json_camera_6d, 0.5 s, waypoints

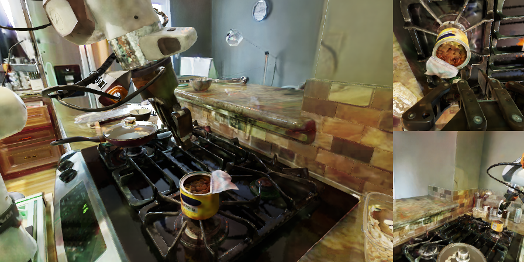R -28 22 437, 31 82 49, -49 -30 82, 25. Camera 384, -2 -93 -36
{"arm": {"position": [-0.028, 0.022, 0.437], "rotation": [-0.813, 0.495, -0.308, -0.492, -0.298, 0.818], "gripper": 0.025}}

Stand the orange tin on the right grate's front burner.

{"arm": {"position": [-0.030, 0.017, 0.439], "rotation": [-0.813, 0.499, -0.302, -0.492, -0.308, 0.815], "gripper": 0.025}}
